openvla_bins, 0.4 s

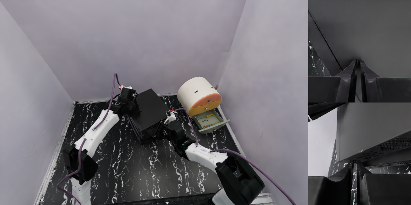R -25 153 803, -70 -31 65, 58 29 76, 4. L -94 52 852, 19 -4 98, 93 -31 -19, 6. Camera 873, -3 -65 -76

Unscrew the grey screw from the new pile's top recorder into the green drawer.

128 128 127 159 166 94 0 128 128 128 128 128 128 19
